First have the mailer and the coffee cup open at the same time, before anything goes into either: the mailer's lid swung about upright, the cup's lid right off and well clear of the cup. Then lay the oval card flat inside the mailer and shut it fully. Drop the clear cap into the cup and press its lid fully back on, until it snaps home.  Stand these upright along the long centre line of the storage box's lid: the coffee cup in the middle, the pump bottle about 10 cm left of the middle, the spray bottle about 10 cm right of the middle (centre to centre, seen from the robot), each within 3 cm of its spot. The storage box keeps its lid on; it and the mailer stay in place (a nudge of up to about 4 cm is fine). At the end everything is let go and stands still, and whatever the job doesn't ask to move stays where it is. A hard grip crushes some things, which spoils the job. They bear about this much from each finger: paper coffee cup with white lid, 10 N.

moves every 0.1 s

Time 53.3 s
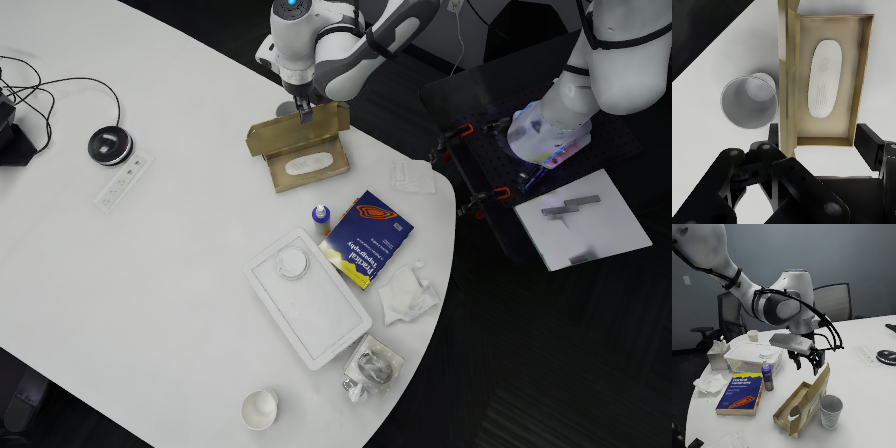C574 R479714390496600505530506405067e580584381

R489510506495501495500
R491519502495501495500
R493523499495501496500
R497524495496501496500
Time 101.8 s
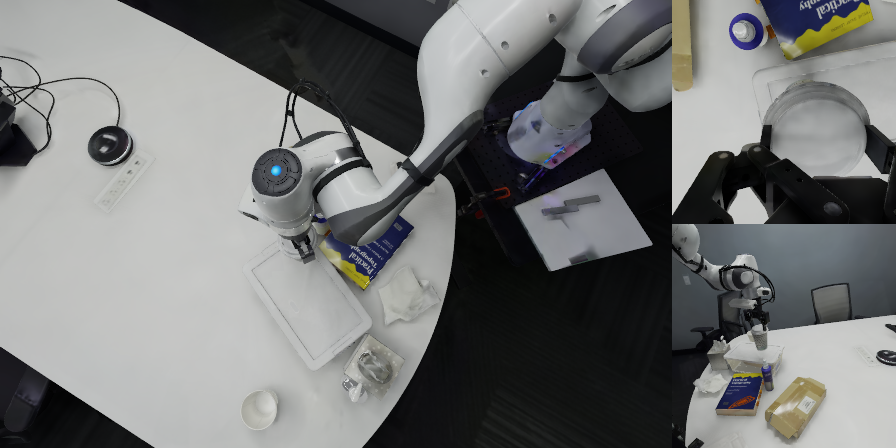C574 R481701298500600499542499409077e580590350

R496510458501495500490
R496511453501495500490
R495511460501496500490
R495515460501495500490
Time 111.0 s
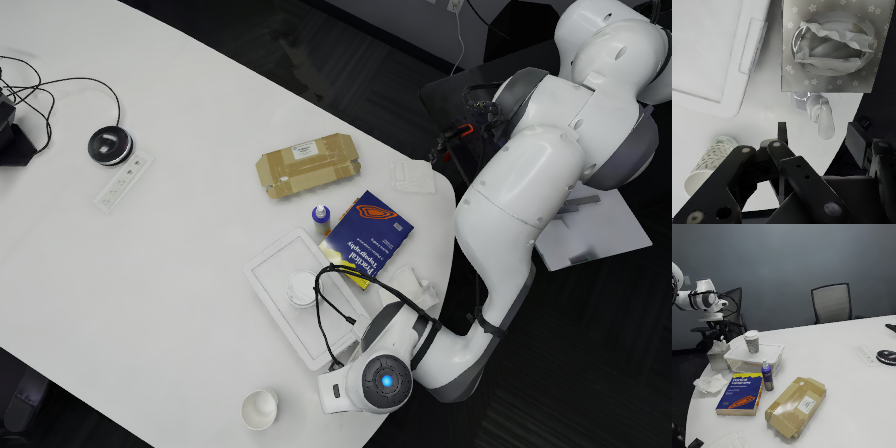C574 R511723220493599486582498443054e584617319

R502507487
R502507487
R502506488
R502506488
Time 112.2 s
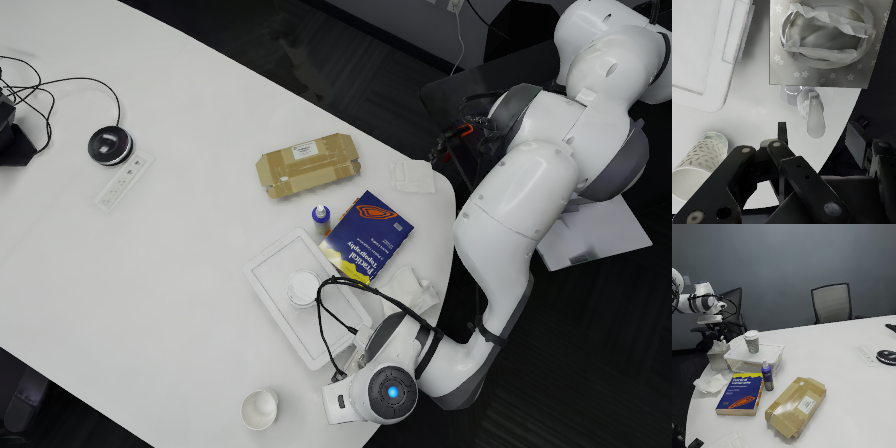C574 R512726215491599485584499445054e584622316

R501500498
R501500498
hold
hold
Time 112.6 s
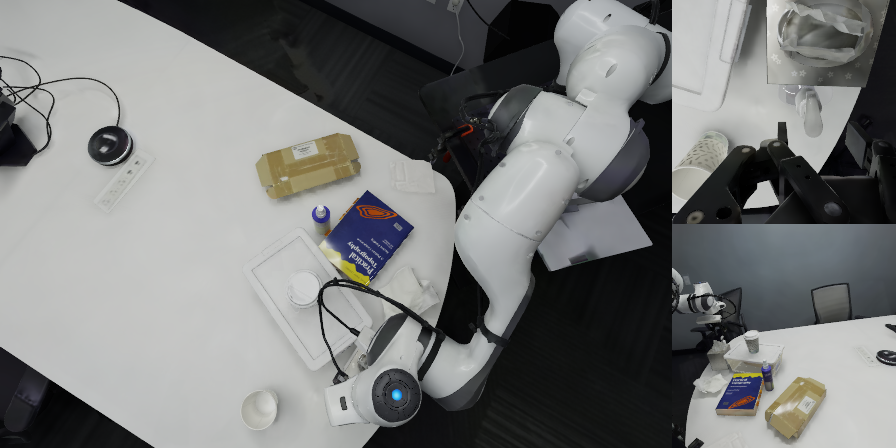C574 R513726215490598486583500445054e585622316

hold
hold
R501505500
R502510500
R501520499
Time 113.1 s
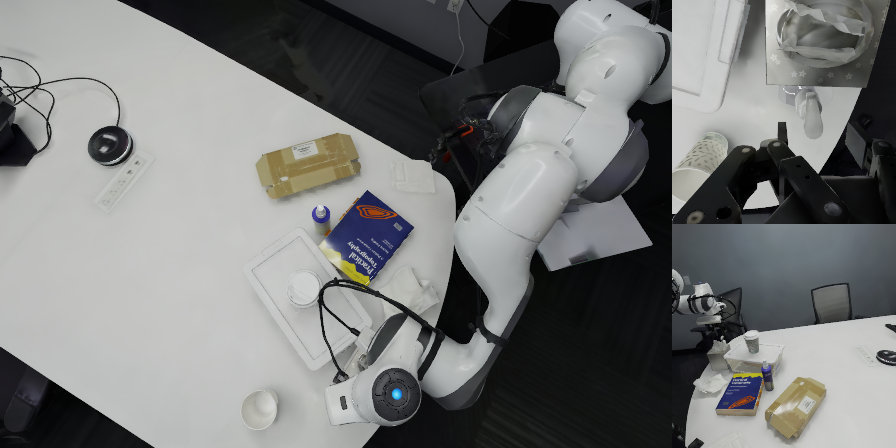C574 R513728215490598485583500444054e584623316

R500526498
R498527496
R497520496
R496516495
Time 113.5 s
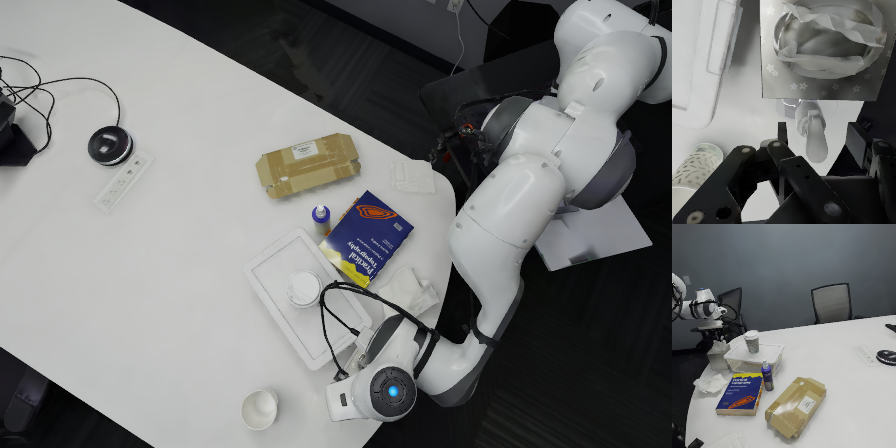C574 R513735214491599485583499444054e584628315

R496512495
R496511496
R497510496
R497510497
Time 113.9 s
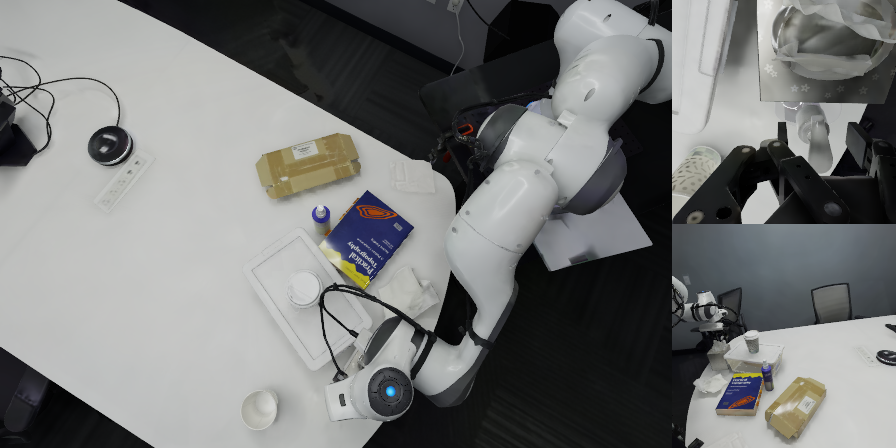C574 R513739213491598485583499444054e584633314

R497510497
R497510498
R497508498
R498505499
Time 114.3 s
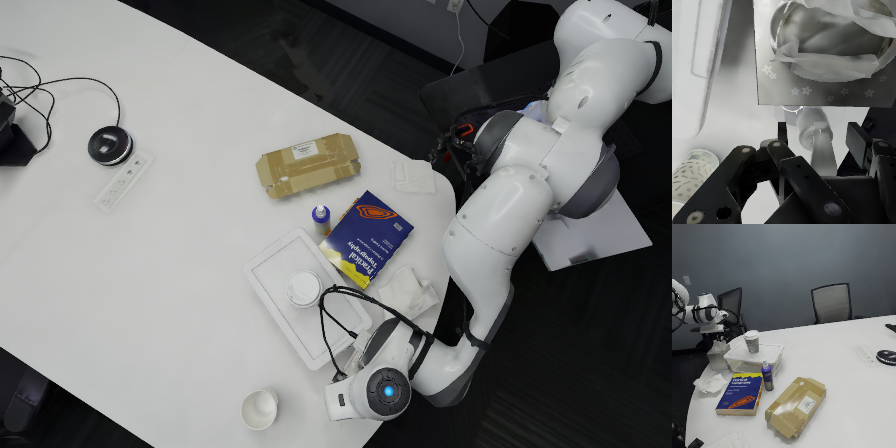C574 R512742213491598485583499444054e584636314

R498502500
hold
R498499501
hold
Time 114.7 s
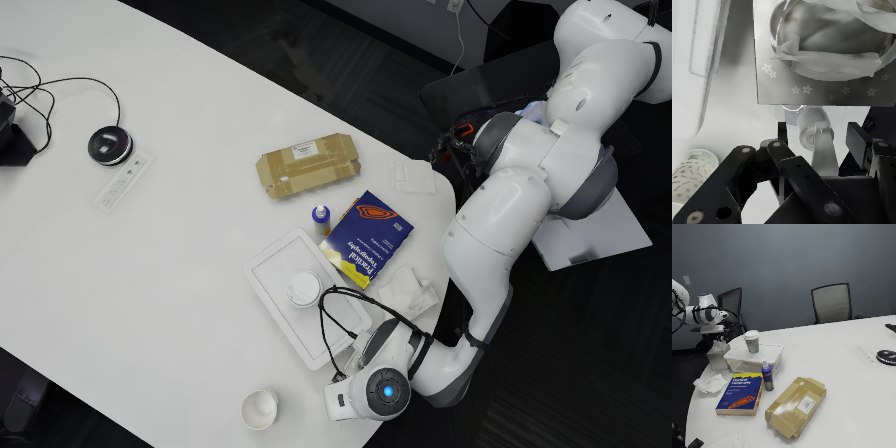C574 R512742212491598484583499444054e584637314

hold
R500500502502499500460
R500501502502499500460
R500501502502500500460
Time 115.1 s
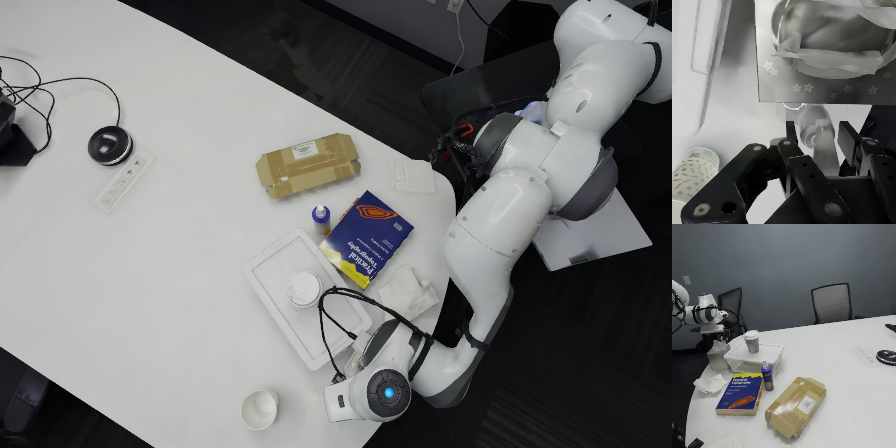C574 R512742212490598485583500444036e584637313

R501500502501500499468
R501500502501500499477
R501500501500500499483
R501500501500500499483
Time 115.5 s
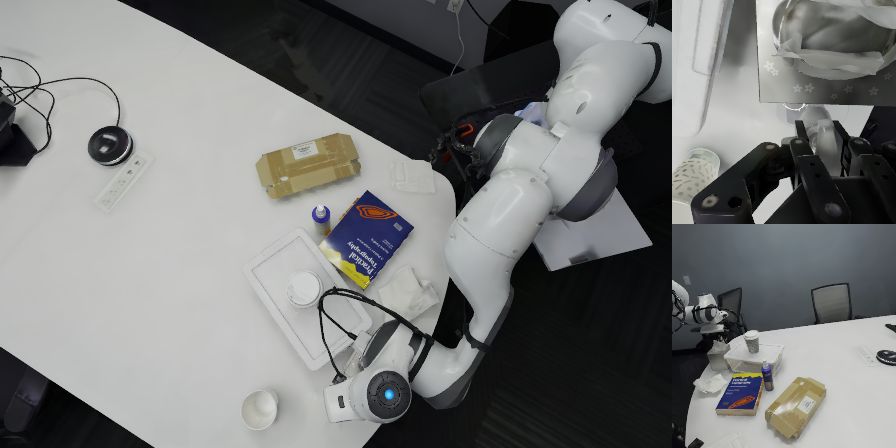C574 R512742212490598486583500444025e584638313

R501500501500500499483
R499499498
R498499496
R497498493
R497498490
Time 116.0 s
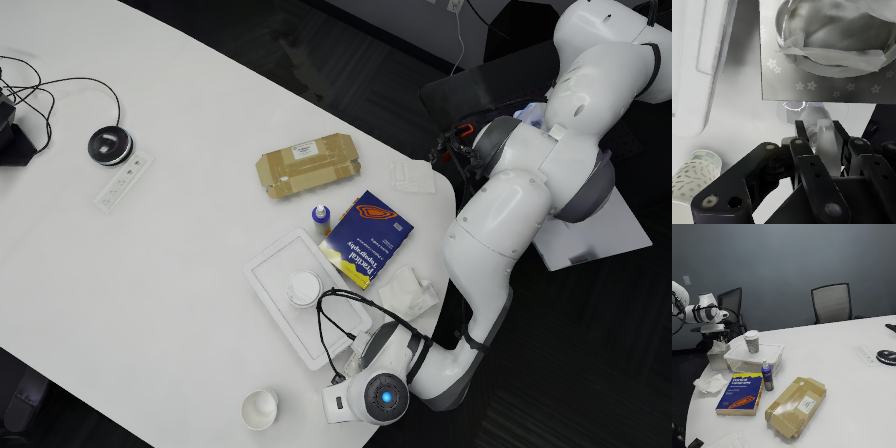C574 R511742213490599487583501444025e584639313

R498499490
R499499491
R499483493498497500490
R499465496498494500490
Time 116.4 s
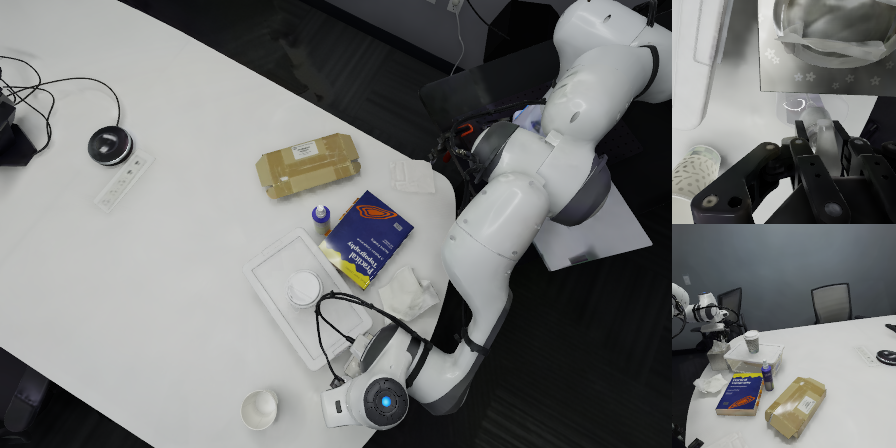C574 R510741211490599487583501445025e585641313

R496443500499491499490
R495426505499490499490
R491418514500488498490
R489418521500486497490
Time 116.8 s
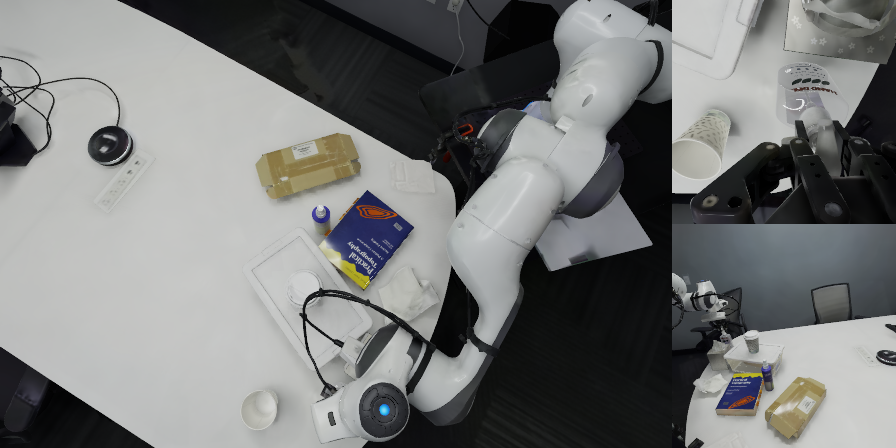C574 R505722211488598486588504453025e584633314

R484426531500484496490
R479435538499484495490
R481451541499484495490
R484464542499485496490
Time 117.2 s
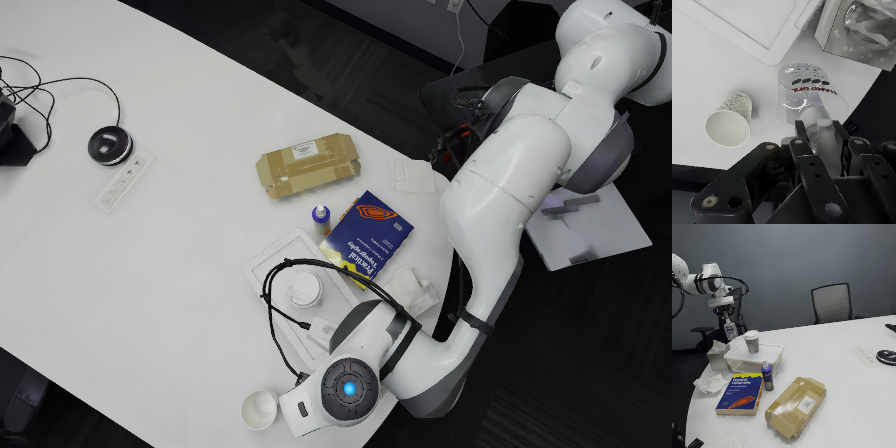C574 R495703221492599485594503466026e580622321

R492475536499487497490
R501486538499487497490
R508494541499487497490
R512496536498489497490
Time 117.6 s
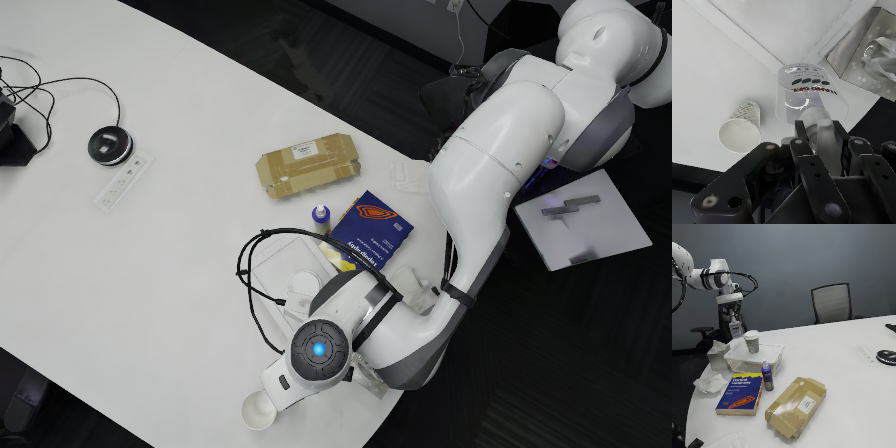C574 R491701233495599486597502478026e577615327

R515502537497489498490
R518506535497490499490
R520508533497490499490
R520507529497491500490
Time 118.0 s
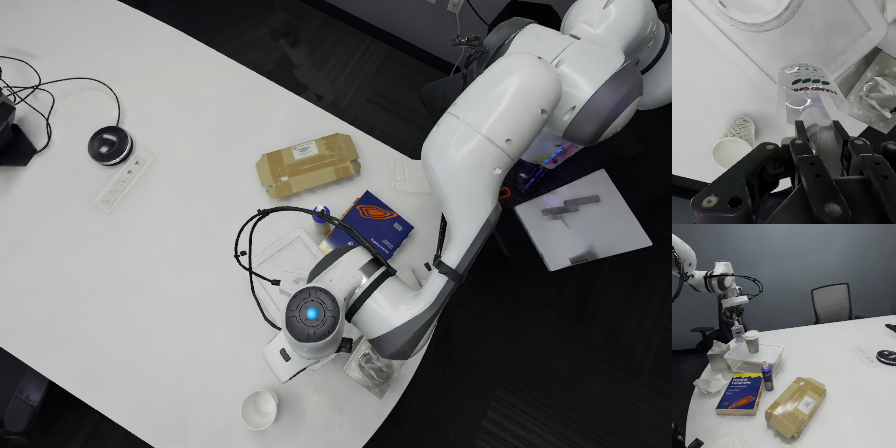C574 R492705243498599486599500487026e576609333

R518501521496493500490
R516500516496495500490
R515499512496497500490
R514500510496498500490
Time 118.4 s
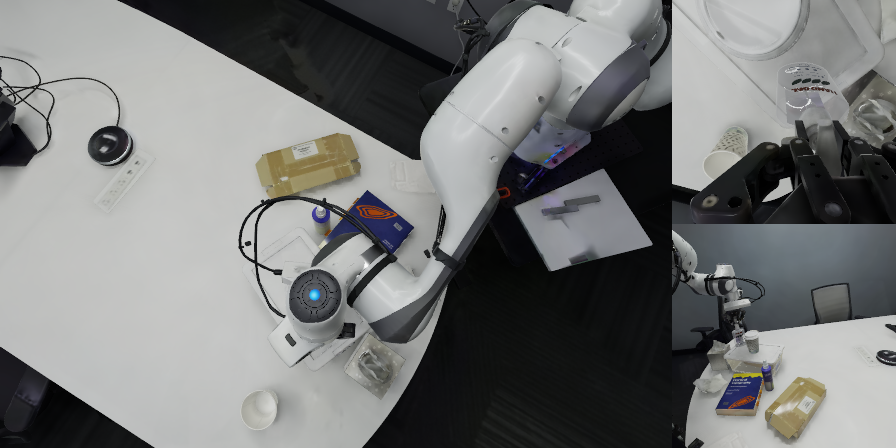C574 R494708248499599487600499491025e576605336

R513500508496498501490
R512499507496498501490
R511498506496498501490
R510497506496499501490
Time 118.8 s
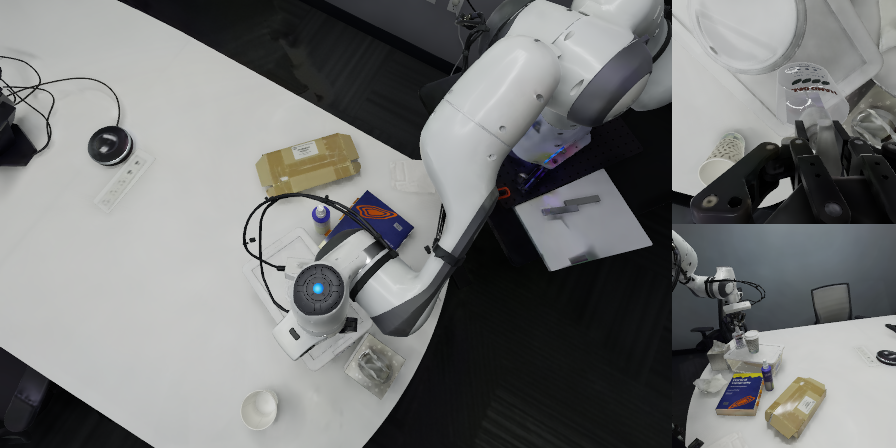C574 R495711251500599487600499492025e576604337

R509497505495499501490
R509495504495499501490
R509493502496499501490
R509491500496499501490
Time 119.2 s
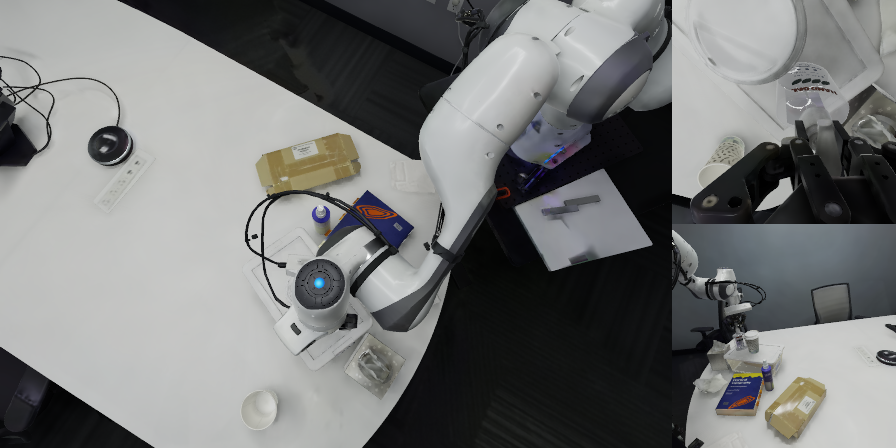C574 R495712252500599487600499492026e576603338

R508490498496499501490
R508490498496499501490
R508491498496499501490
R509494501497499500490
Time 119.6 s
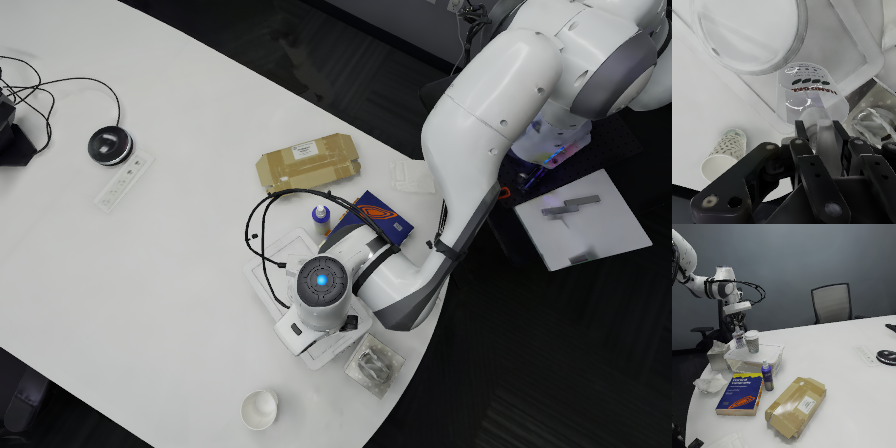C574 R495709251498599484600501492026e577602339

R509499503
R509504504
R506507503
R503506501
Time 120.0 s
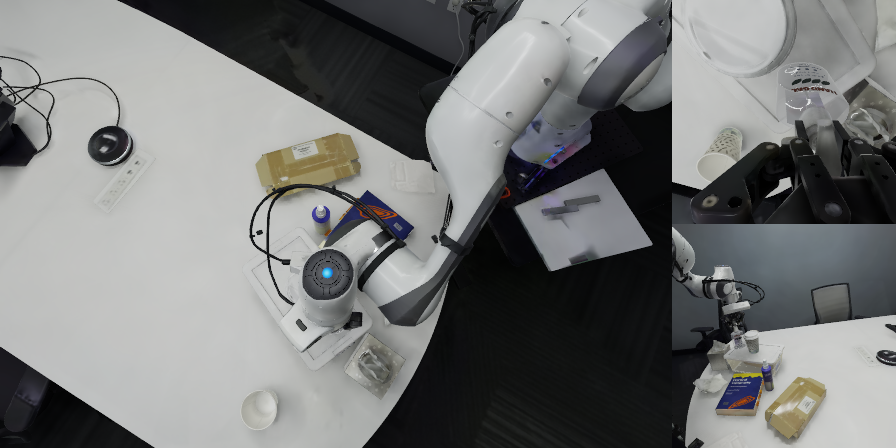C574 R497709252499599483600500493026e577599340

R500504499
R498501498
R498500498
R497500498
R497500498
R497500498
R497500498
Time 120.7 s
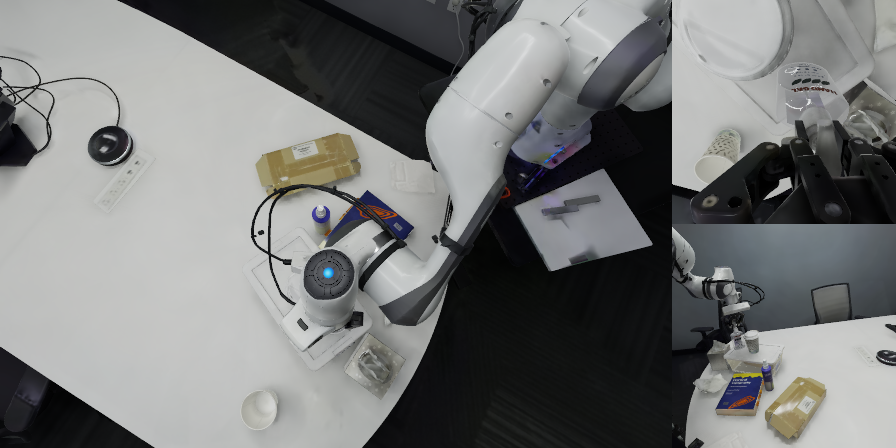C574 R498709252499599483600500493026e577599340

R498500498
R498501498
R499502499
R500502499
R500502499
R500502499
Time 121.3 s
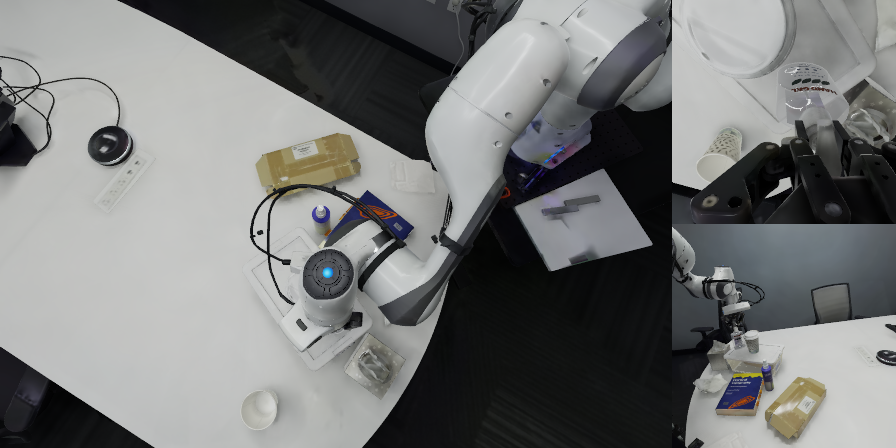C574 R497709252499599483600500493026e577600340

hold
hold
hold
R501503500
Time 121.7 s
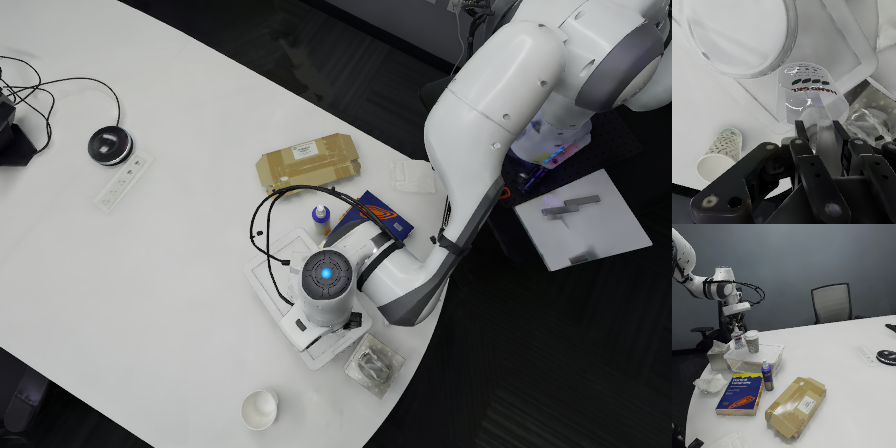C574 R497710252499598483600500493026e577600340

R501505500
R501506500
R501508500
R500509499
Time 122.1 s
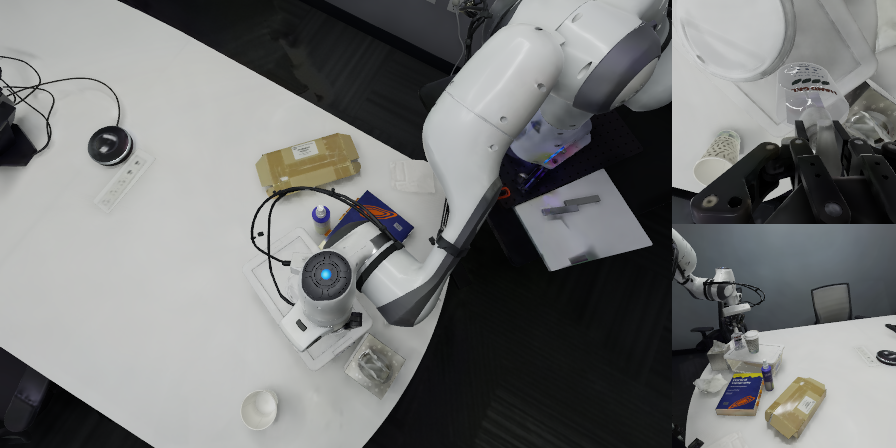C574 R497711252500599483600499493026e577601340

R499507499
R499505499
R498502499
R498500499499500501525
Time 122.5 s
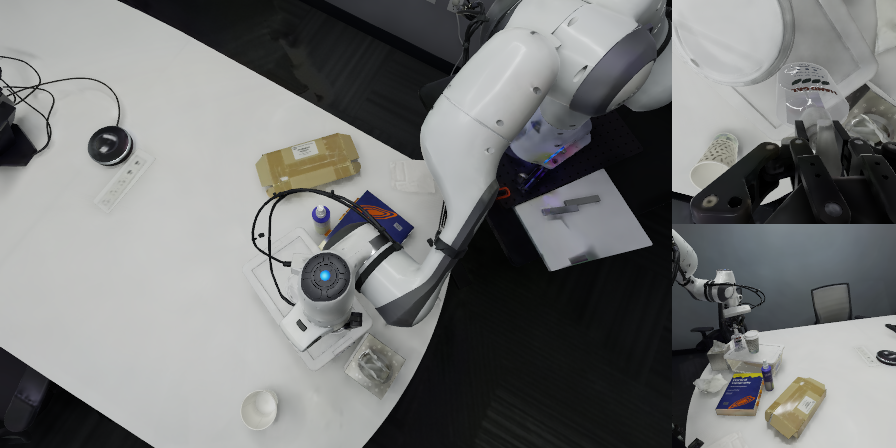C574 R498713252500599483600498493026e576602340

R498500499499500501525
R498500499499500501525
R499501499500500501516
R499501499500500501507
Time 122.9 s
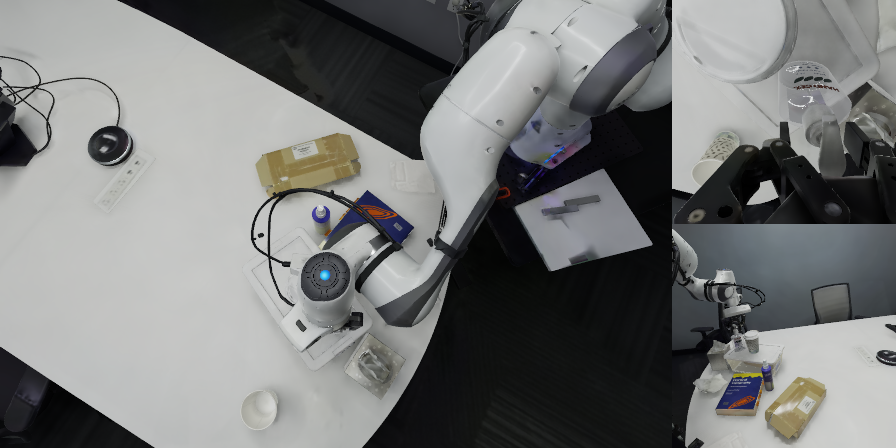C574 R497713252500599483600499493051e576602340

hold
hold
hold
hold
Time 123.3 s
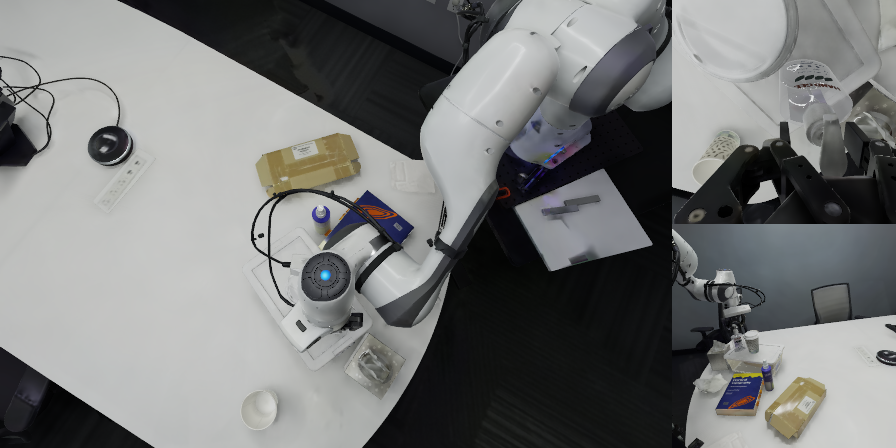C574 R497713251500598483600499493051e576602340

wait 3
R499500502
R499484506501501500500
R499467510501502500500
R500453522502503500500
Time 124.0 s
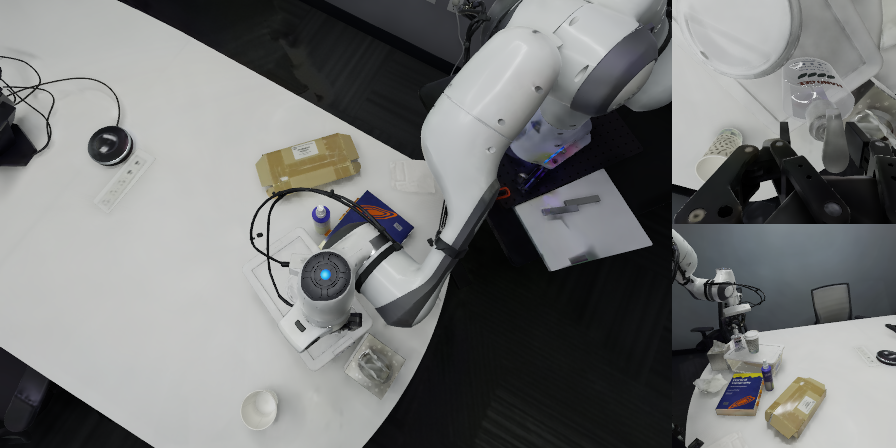C574 R496710251498598482600501493051e577600340

R502443535502505499500
R505452549504508497500
R508465559505510496500
R511478561506511495500
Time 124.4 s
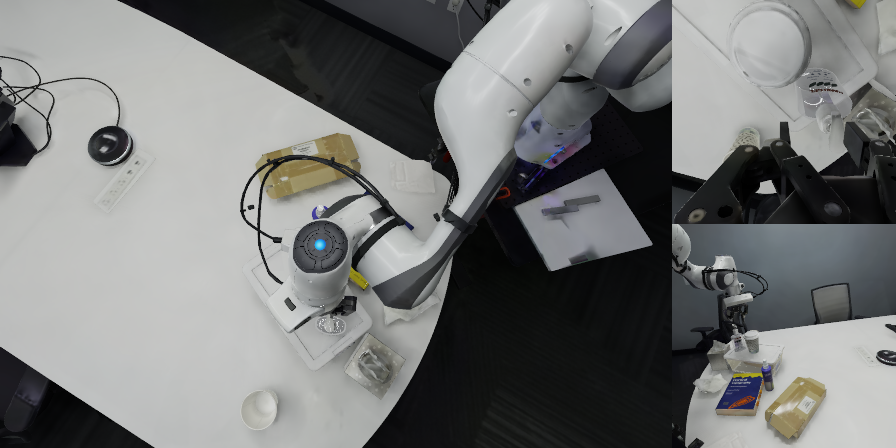C574 R492697261496599484599502488051e580593345

R513490561505511495500
R514496559505511495500
R514499559504511495500
R513498545503509496500
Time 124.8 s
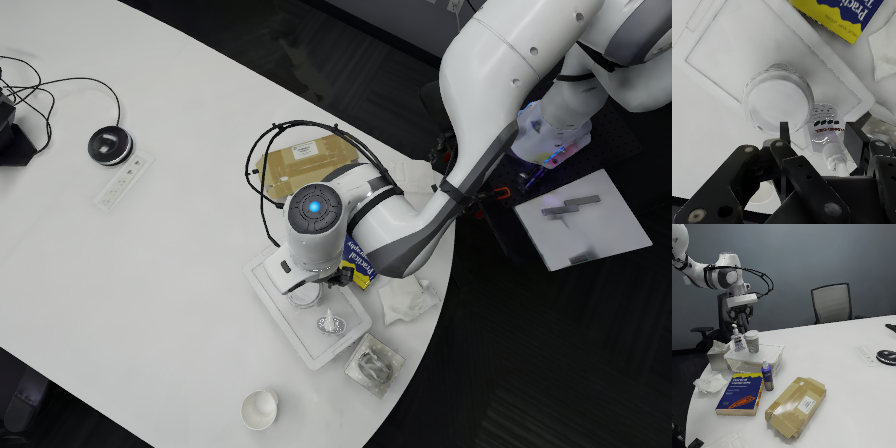C574 R492697277497599488598500479051e583587350

R512499544503509497500
R511501544503509498500
R510504548503510498500
R509503539502508498500
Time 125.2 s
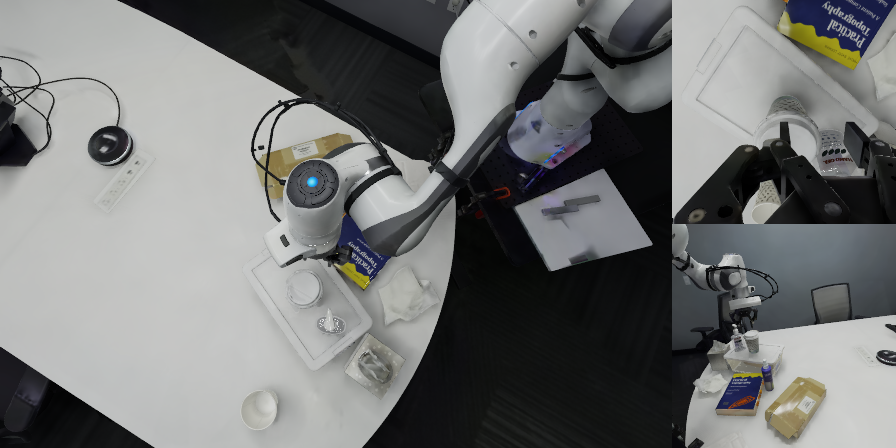C574 R492699289498600492596500473051e584585353

R509505540501509498500
R508508541501509499500
R508511545502510499500
R509507536501509499500
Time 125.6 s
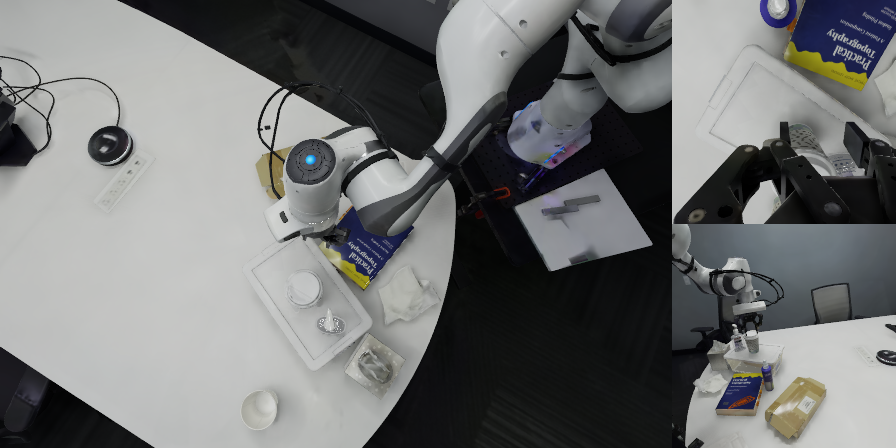C574 R491704300498600494595499467051e584583356

R509509536502509499500
R508511537502510499500
R507514541502511499500
R507510533502509499500
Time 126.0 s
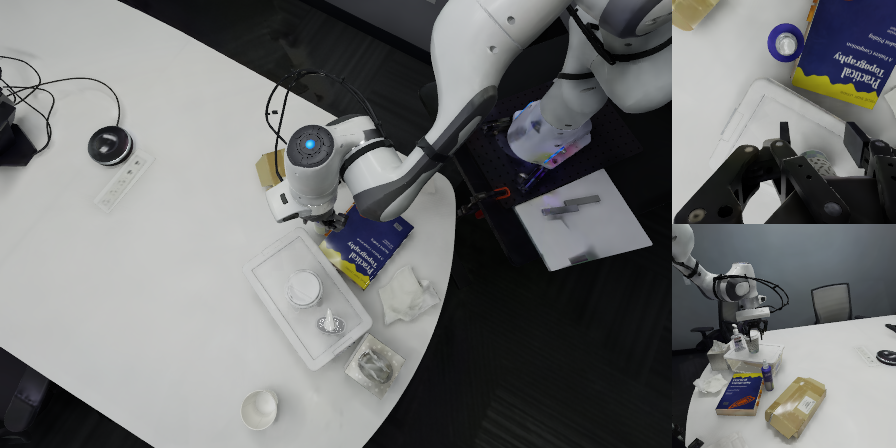C574 R491709311499600496592500461051e584583358

R507514533502509499500
R507517531502509499500
R506519530502509499500
R505520528502509499500
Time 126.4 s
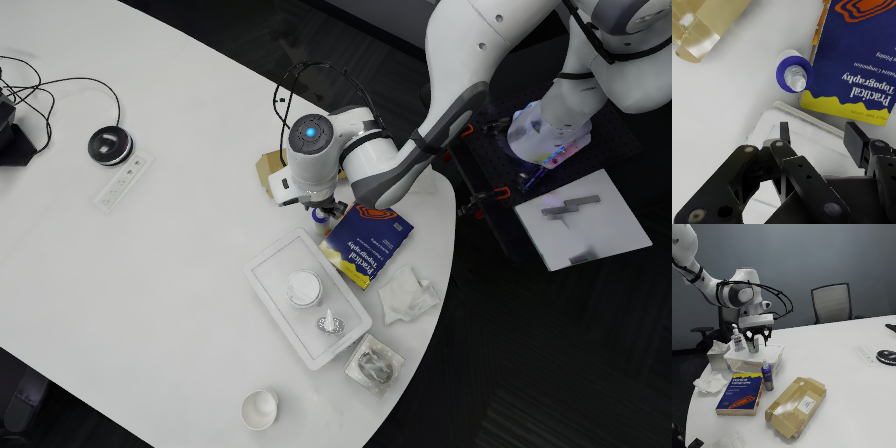C574 R491714320499600498589500455051e583583360

R504515519501507499500
R504515512501506499500
R504514507501505499500
R503515506501504500500
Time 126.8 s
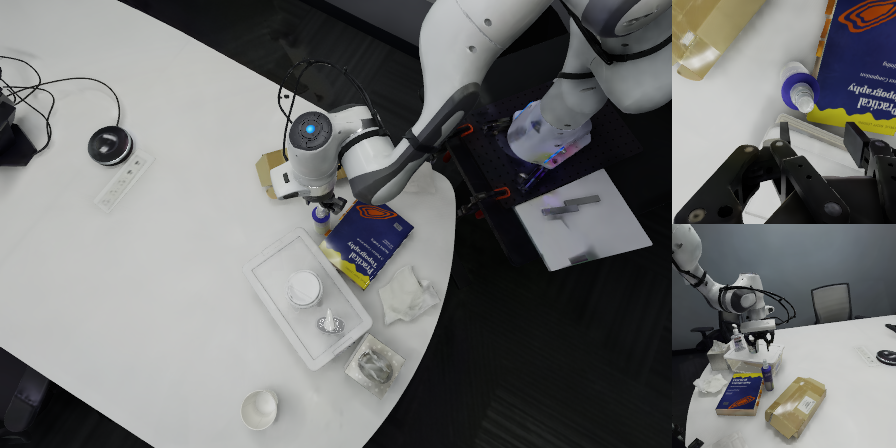C574 R491718324500600499587499452051e582585360

R503514506501504500500
R503513506501504500500
R503512506501503500500
R503511506501503500500
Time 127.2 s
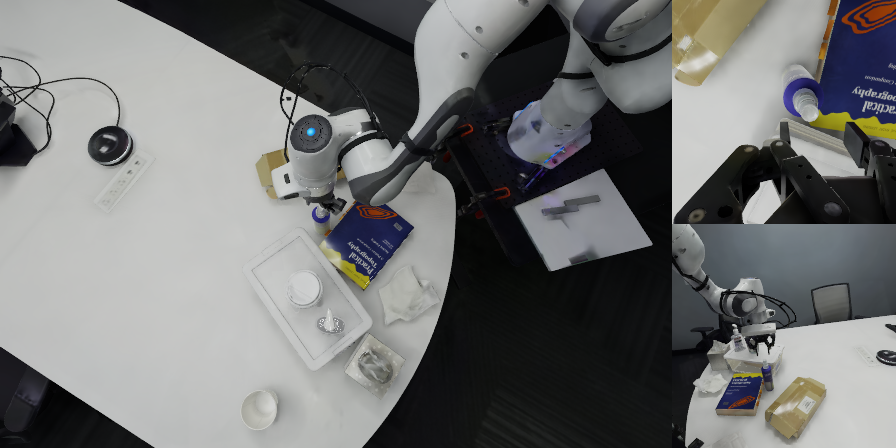C574 R491721325500600499587499450051e580586360

R503511506501503500500
R503509505501503500500
R503506504501503500500
R503503503
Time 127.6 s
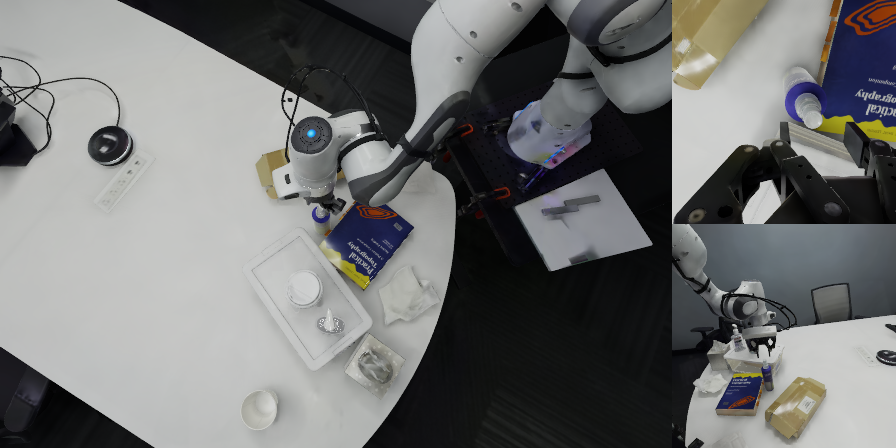C574 R491724326500600499586500450051e579587359

R503502503
R503501503
R503501503
R503501502
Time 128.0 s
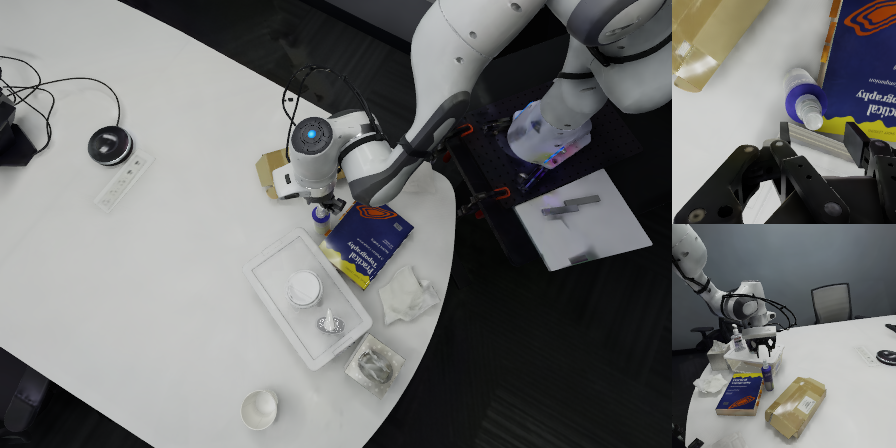C574 R491724326500600500586500449051e579587360

R503500502
R502500500
R502499499
R502498499
